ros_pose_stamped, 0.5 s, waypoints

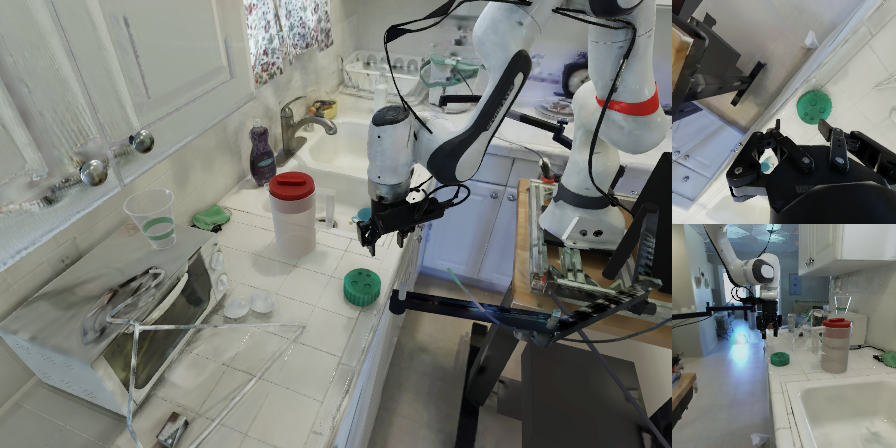R 442 337 146, -4 -7 -100, 77 63 -7, 70. Camera 321 1041 780, 26 -74 -62, -94 -33 0
pose: {position: {x: 0.4416, y: 0.3368, z: 0.1457}, orientation: {x: -0.430, y: -0.902, z: 0.039, w: 0.002}}
gripper: {position: 0.0696}

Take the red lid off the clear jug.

pose: {position: {x: 0.4594, y: 0.3971, z: 0.1084}, orientation: {x: -0.510, y: -0.859, z: 0.031, w: -0.031}}
gripper: {position: 0.0618}
